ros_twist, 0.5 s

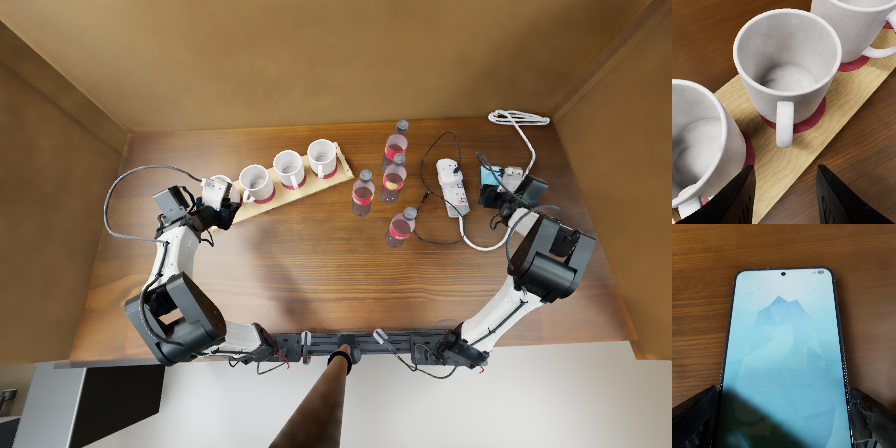R 495 -460 13, 72 -9 -68, -12 -99 0, 70. L 396 362 123, 67 -29 -68, -38 -92 1, 32. Camera 56 25 879, 34 4 -94, 1 -100 -4

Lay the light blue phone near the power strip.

right_twist: {linear: {x: 0.000, y: 0.001, z: -0.008}, angular: {x: 0.00, y: 0.00, z: 0.00}}
right_gripper: {position: 0.094}
left_twist: {linear: {x: 0.000, y: 0.000, z: 0.000}, angular: {x: 0.00, y: 0.00, z: 0.00}}
left_gripper: {position: 0.032}
